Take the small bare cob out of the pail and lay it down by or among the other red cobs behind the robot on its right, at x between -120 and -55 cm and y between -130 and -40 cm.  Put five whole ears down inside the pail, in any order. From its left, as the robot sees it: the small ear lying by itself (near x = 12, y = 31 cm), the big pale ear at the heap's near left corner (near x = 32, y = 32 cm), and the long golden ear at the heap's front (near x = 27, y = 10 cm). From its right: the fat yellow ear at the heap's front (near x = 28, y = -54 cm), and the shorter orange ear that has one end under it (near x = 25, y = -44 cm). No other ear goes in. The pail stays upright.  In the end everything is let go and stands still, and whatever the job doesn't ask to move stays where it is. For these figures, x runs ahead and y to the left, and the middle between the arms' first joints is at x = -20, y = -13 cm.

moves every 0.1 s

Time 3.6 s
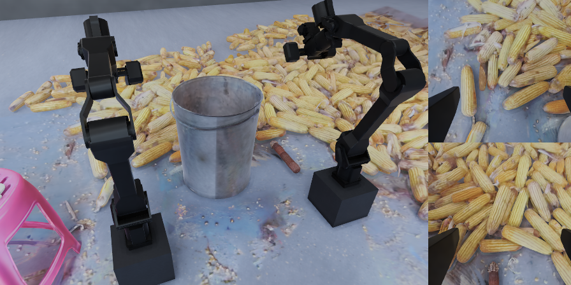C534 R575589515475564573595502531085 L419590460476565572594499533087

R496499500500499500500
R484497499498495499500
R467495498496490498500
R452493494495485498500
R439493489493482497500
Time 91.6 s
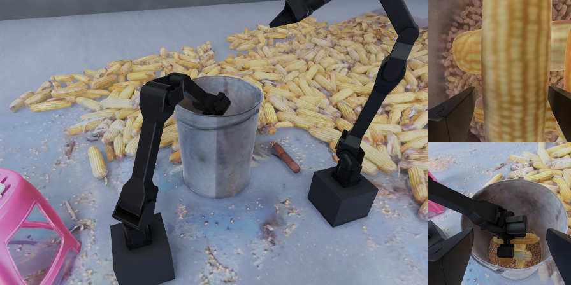C534 R538546457423559522536513592061 L492664472495596528589517457060

hold
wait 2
L500494499
L500489498
L501485498
L501485498
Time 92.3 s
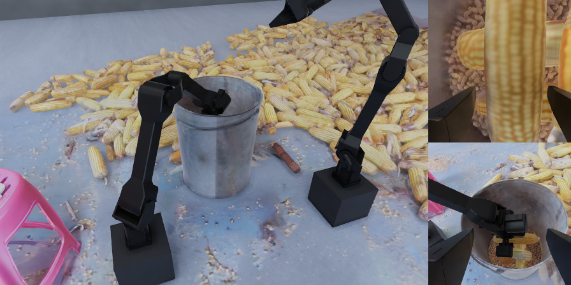C534 R538546457423559522536513592061 L492660471495596527589517457060

L501485498
L501485498
L500485498500500500509
L500486498500500500509
L500492498
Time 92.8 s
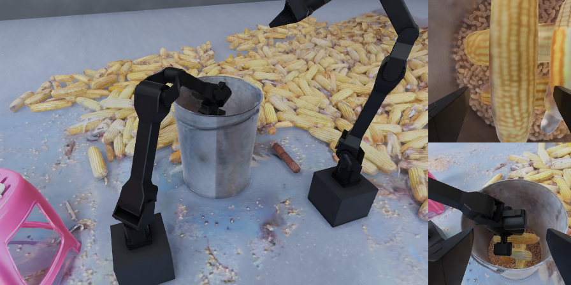C534 R538546457423559522536513592061 L493653470495596527588517456070

L501497500
hold
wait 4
L505483510505498495500
L515438533517494482500
L522375552531491468500
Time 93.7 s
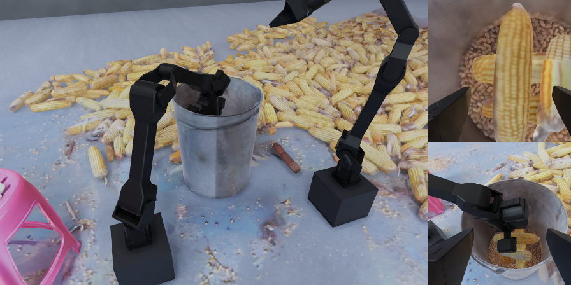C534 R538546457423559522536513592061 L495645475502593536591513461068

L514405536523494477500
L507380525527495473500
L499342514534495466500
L497374507527497474500
L491396491522499480500
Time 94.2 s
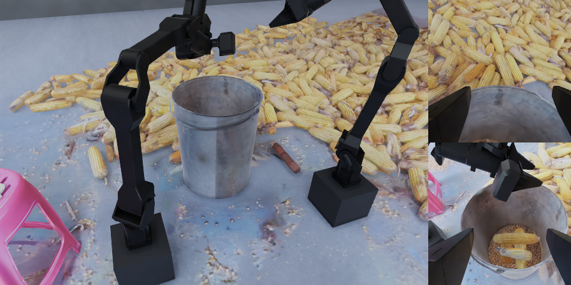C534 R538546457423559522536513592061 L499575490535548580593481470068

L490426488515500486500
L493446490511500490500
L499485496503500497500
L501505501
hold
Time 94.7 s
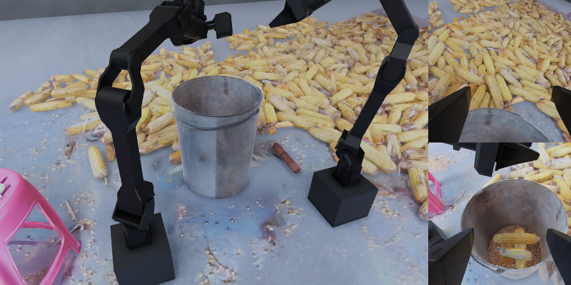C534 R538546457422559522536513592061 L497559488540535585591475468068

hold
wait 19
L496506505499499501500
L482522519495495505500
L462543535490490508500
L440564547484486511500
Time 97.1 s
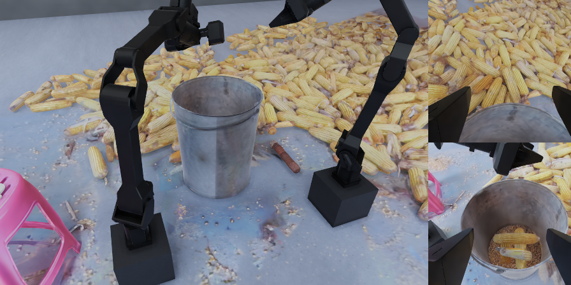C534 R538546457422559522536513592061 L486571497529546584595479478068

L419582550479483512500
L398595544475480512500
L381605530472479510500
L374610510469479508500
L423566500481488504500
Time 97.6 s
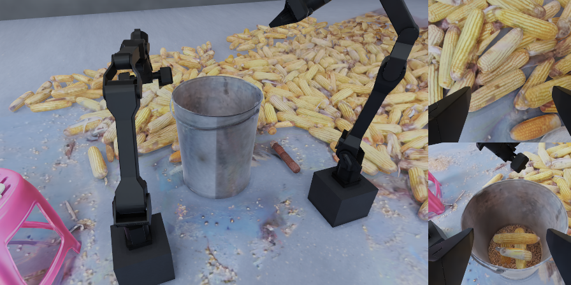C534 R538546457422559522536513592061 L432620508495582557598494517068

L425565488481488502500
L410580473476486499500
L391598453471482497500
L409586445474484495500
L434566449480488494500
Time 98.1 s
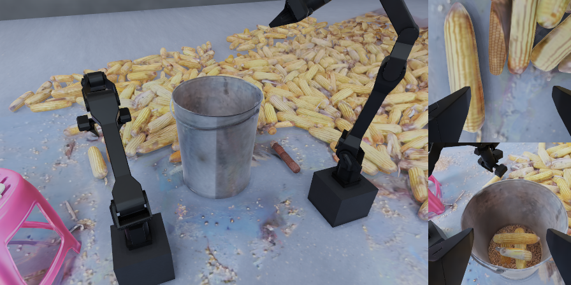C534 R538546457422559522536513592061 L391658488491598519591501542068

L453549456485491495500
L474528472491495497500
L491510490497499499500
L498501499
hold
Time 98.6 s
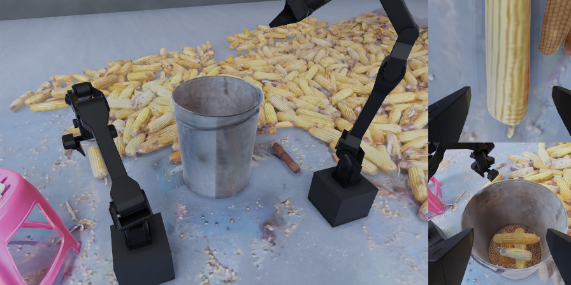C534 R538546457422559522536513592061 L382668477494600507588502547068

hold
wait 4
L499504502
L498509503500499499500
L497512504
L497512504
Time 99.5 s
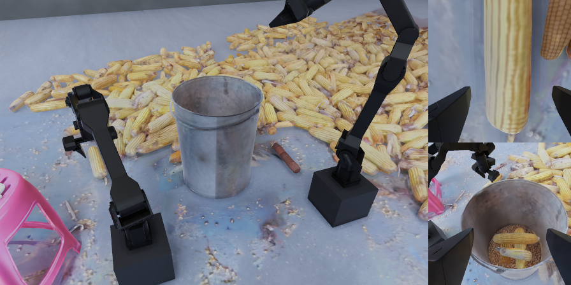C534 R538546457422559522536513592061 L381672479495600507588501547068

L497512504500499500500
L498512504
L498513503
L499513502
L499513502
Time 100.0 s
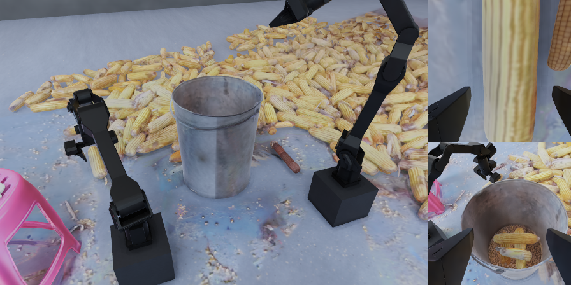C534 R538546457422559522536513592061 L380678480495600508588501547068

L499512501
L499512501
L500513502
L499512501
L499510501
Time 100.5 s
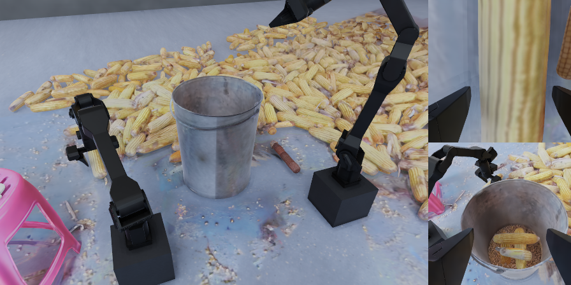C534 R538546457422559522536513592061 L380683480495600507588501547068

L500507500
L500505501
L501503500500499500460
L500501500500499500460
L500500500500500500460
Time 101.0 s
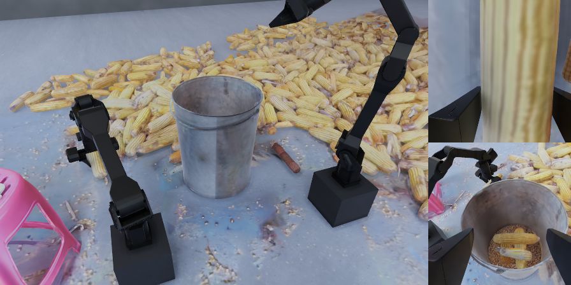C534 R538546457422559522536513592061 L379685480494600507588501548049

L500500500500500500460
L501500500500500500460
L501500501500500500460
L501495500
L501489500
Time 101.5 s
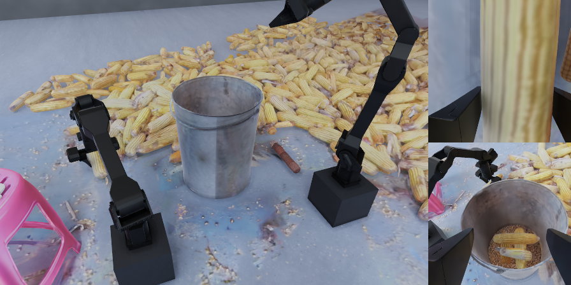C534 R538546457422559522536513592061 L380685480495600507588501548049

L499485499
L499484500
L499485500
L499486499
L499485500
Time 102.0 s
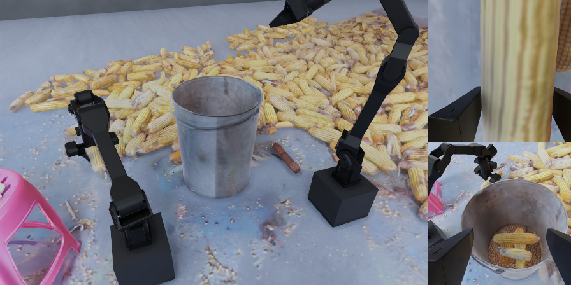C534 R538546457422559522536513592061 L380678480495600507588501548049

L499484500
L498489500
L499495500
hold
hold
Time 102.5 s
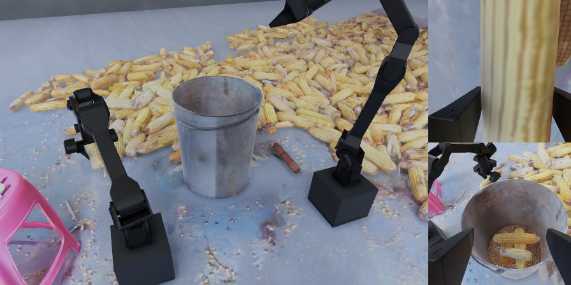C534 R538546457422559522536513592061 L380675480495600507588501548049

L498498501
L498498501
hold
hold
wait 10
L503495503501502501490
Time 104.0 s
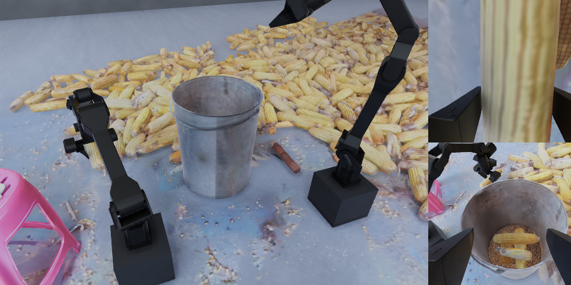C534 R538546457422559522536513592061 L380675480494600507588501548048

L513481513502509503490
L529462526504518507490
L546440538507527511490
L561423541509533515490
L577408538511539517490
